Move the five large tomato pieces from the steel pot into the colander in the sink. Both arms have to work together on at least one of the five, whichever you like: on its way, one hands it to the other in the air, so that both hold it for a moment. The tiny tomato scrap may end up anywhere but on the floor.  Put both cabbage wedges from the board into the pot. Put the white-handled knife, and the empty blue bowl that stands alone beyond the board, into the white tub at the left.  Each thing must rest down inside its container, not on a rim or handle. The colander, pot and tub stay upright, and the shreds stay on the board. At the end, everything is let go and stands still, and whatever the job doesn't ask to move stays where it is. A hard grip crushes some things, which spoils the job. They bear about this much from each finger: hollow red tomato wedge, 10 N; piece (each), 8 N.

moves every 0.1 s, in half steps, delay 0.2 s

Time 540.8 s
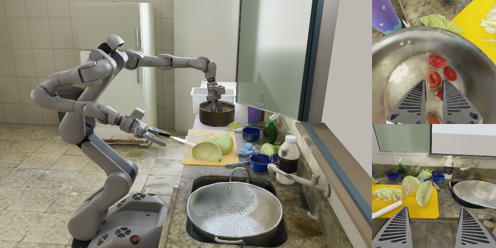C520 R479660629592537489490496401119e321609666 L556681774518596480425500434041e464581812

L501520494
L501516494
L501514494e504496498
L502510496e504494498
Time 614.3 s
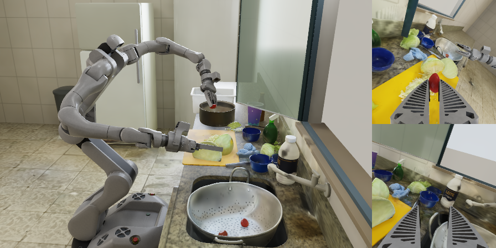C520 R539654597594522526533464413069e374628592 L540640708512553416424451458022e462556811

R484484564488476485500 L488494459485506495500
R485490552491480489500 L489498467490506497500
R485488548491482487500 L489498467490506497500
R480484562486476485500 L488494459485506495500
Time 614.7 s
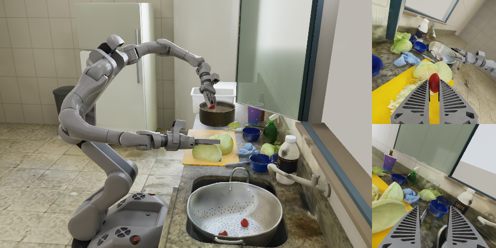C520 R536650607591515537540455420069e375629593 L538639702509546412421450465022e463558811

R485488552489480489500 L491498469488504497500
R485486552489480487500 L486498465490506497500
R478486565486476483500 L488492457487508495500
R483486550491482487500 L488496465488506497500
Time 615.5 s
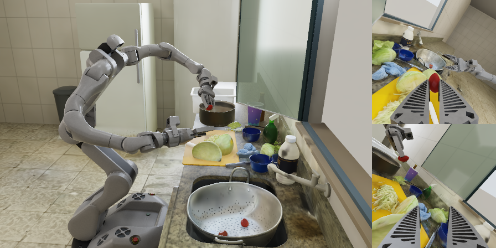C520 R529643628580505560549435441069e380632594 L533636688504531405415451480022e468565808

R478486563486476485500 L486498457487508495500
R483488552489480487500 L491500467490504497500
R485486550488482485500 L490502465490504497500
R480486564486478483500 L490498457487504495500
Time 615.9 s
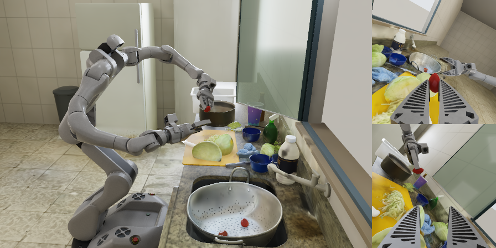C520 R526640639571503570549427453069e385633594 L530635681501524403413452487022e471569805

R485486552489482487500 L492500465490504497500
R493486553491482487500 L497502466492504499500
R497494567489480487500e550520517 L500502462490502497500e514534480
R501488564488480485500 L498504460490502497500e514536480
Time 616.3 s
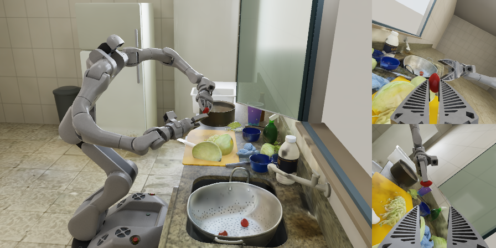C520 R523637650562502579547419465069e391635595 L529634674498517402412454494022e473574801

R511488551495488490500 L497518472
R518496540497494494500 L500512478
R520504534 L504504481
R519504526 L507504485
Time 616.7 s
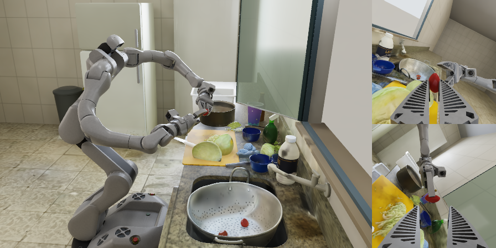C520 R524636659556501583545415472069e397638598 L527636668497514401411454496022e475577799

R516504520 L507504489
R512504519498498500500 L507502491
R510506515 L507500491
R509506511 L507500493
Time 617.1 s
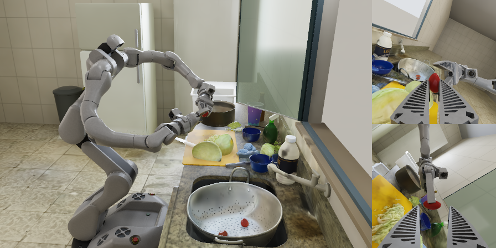C520 R527635663555501583544415472069e401640600 L527636666496515401411454497022e476578797

R507510511 L507500493
R505510514 L507500493
R506510516 L509500493
R505508512 L510500497
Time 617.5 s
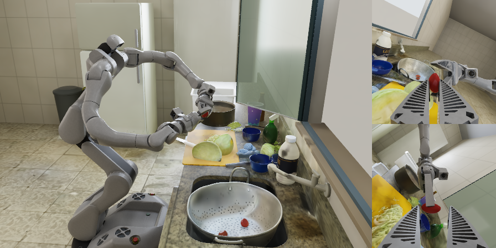C520 R529635665555501584544415472069e402640600 L527637665496515401411454497022e477578796

R503508506 L508500499
R500508504 L508500501
R500508502 L508500499
R500508502 L506500499
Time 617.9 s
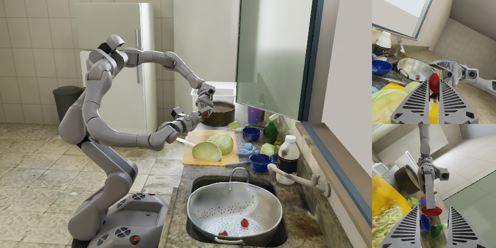C520 R529635666555501584544415472069e403640601 L527636664497514401411454496022e477578796

R500508502
R500506502
hold
hold
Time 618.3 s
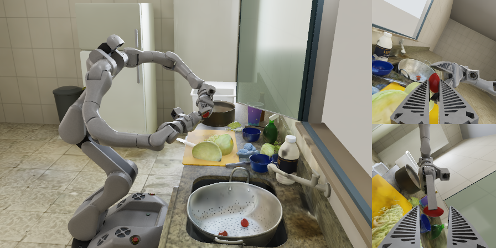C520 R529636666555502584544415473069e403640601 L528636664497514401411454496022e477578796

hold
hold
R498502500500500500473
R498502502500500500473
R498502502500500500487
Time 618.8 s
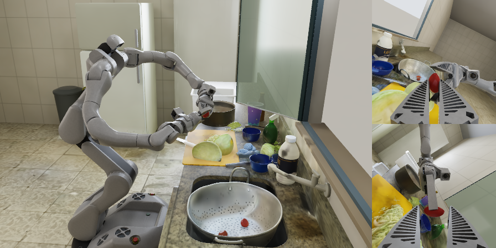C520 R529636666555502584544415473048e403640601 L528636664497514401411454496022e477578796

hold
hold
hold
L500500500500500500540
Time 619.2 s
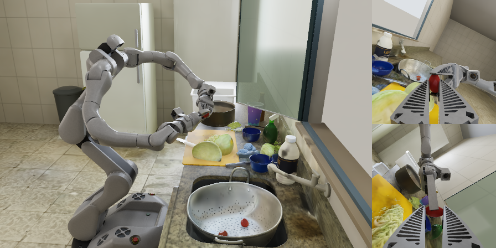C520 R529636666555502584544415473041e403640601 L528636664497514401411454496022e477578796

L500500500500500500540
L500500500500500500529
L500500500500500500509
hold
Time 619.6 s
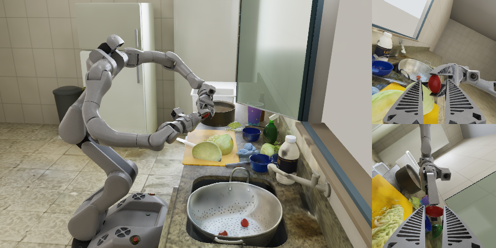C520 R529636667555502584545415473041e402641601 L528636664497514401411454496064e477578796

hold
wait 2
R491504473 L500498520
R484508445 L500496538
R485512427502506504500 L501496552502502498500
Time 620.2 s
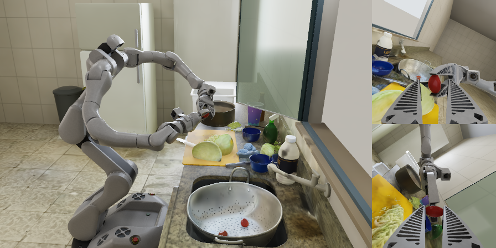C520 R529637665555502584545415473041e401640600 L528636665498514401411454496066e476578797

R488516425505514510500 L500498556
R489518435507514511500 L502500554504500500500
R496522438512520517500 L510508561512498499500
R505520433514528521500 L513510569516500496500
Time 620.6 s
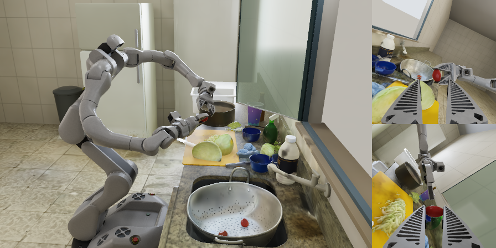C520 R526639652560502580546417467041e396638598 L530635675498515401411455495066e474576801

R502522460510518515500 L511502547512500497500e482490522
R500526464512518517500 L515506549512498499500e482492522
R509518447516526518500 L514518563516498500500
R504520463512518515500 L509512547512500499500
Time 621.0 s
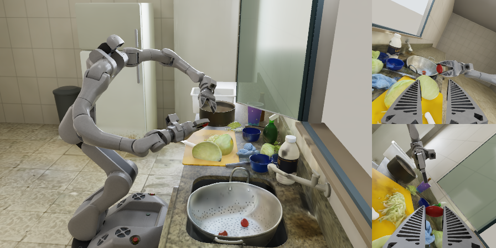C520 R528641639573502568548427451041e385636596 L533637687499525403410457490066e470572806

R503526466512518515500 L515506549512498497500
R511518447516524516500 L516514561518498498500
R504518461512518515500 L515508549514498499500
R504520463512518515500 L517506549512498497500
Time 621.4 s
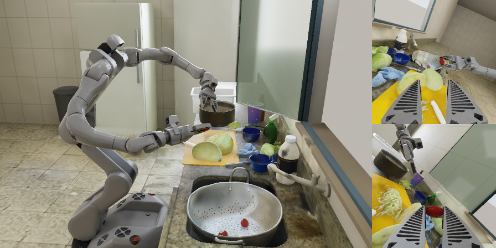C520 R530644631581504558547436440041e379635597 L535639696501533405410459485066e468570808

R511518449516526516500 L518514562518498498500
R506518463511520513500 L515510549514498499500
R502522464512518515500 L515504549514498497500e487494513
R509520447514526517500 L516514563518498498500e485494514
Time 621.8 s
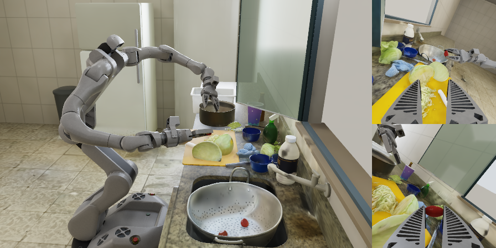C520 R532648623588509546543446428041e372634597 L540640706503542409409464480066e465567810

R504518461511518513500e481504512 L511514549512498501500
R502522464511518513500e483506514 L513514549514496501500
R507520447516526516500 L518512560518496498500
R504516461511520513500 L515508549514498499500
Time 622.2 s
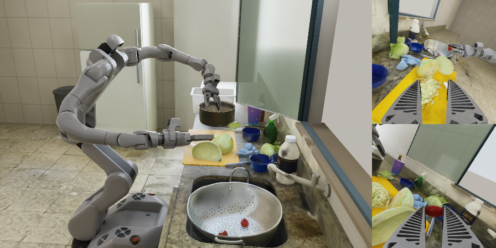C520 R533651615593513535537455419041e369633599 L542643714505549413409466476066e464565812

R502520464511518513500 L515508549514498497500
R505522447514526517500 L516514563518496496500
R502516462509520513500 L513508547514498499500
R500518464511518513500 L513506549514498499500
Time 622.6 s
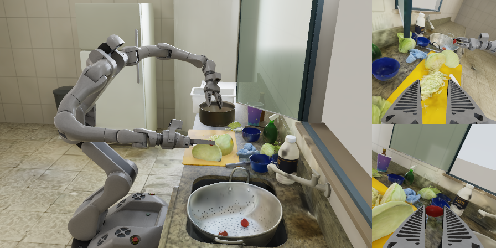C520 R534655605596521521527466410041e367634600 L546645724508558419409472470066e463563812

R502522445516526516500 L516514563520496498500
R502514460509520511500 L513508547514496499500
R502512462509518511500 L515506549514496499500
R503518447514526515500 L517514565520496498500
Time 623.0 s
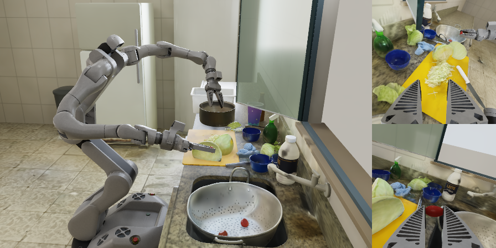C520 R534660596595529508516475404041e367634600 L549647735511567426409477465066e462560813

R502510460509520511500 L513508547514498499500
R502508462509518511500 L513508545514498499500
R498516446514526517500 L516516561520496500500
R500510460509518511500 L513508545514498501500
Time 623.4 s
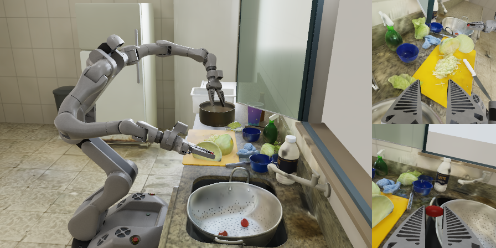C520 R533663588593537498504483402041e370636600 L552649743513573433410481462066e461558812

R500508462509518511500 L513508545516498498500e500500500
R497518446512526515500e551524509 L516520561522498498500e500500500
R500508458507520511500e543520510 L506520544514496501500
R500510460511520511500 L508522543516496500500
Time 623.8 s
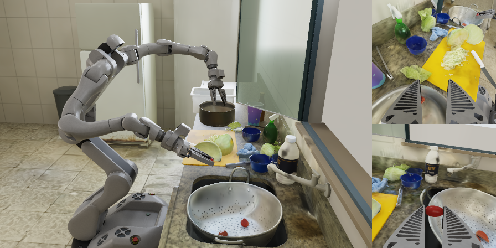C520 R532668577586548485488490401041e378638601 L556651755516581444410489458066e462557811

R495522446514526517500 L514528557524496500500
R493526434514530521500 L517538551528498499500
R494526436516530518500 L518544538528498499500
R494524442516528516500 L510552521526498499500
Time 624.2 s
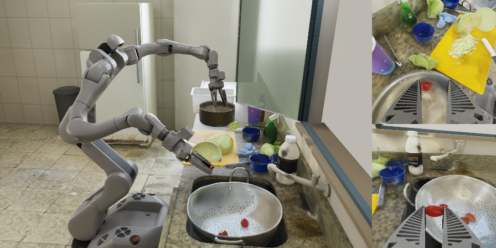C520 R529673567577559475473495404041e389642603 L559657763517588455411495455066e463557810

R497522454514524515500 L505552508522498500500
R501516466509518513500e553482485 L498550500518500500500
R505504485507510507500e515474470 L496530500510502501500
R499498474502510504500 L496524498508502501500
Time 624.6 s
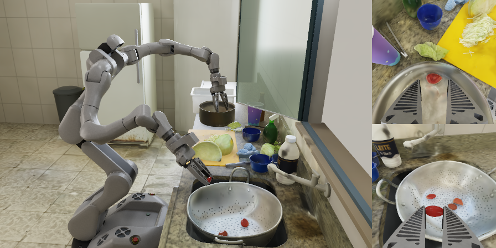C520 R527679558564570469457499410041e402642603 L561667765519593469412503453066e467557806

R498502476503510506500 L496526498508500501500
R500508484505508506500 L496528498508500501500
R503504490506506503500e506478475 L494526499508500503500
R501504492504506504500e497472470 L494522499506500501500
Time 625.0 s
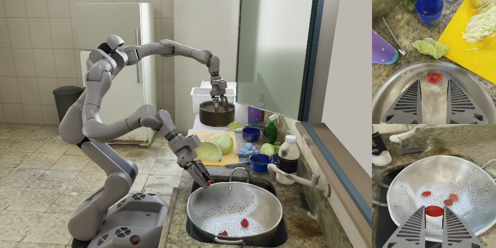C520 R526680553559573466451499413041e405639600 L561670765519594473412505454066e469558805

R496500478500506504500 L496518500506500501500e506512497
R497502486502506504500 L496516500
R501502492502506504500 L492520501504500504500
R501504494502504504500e498478478 L494516503506500501500
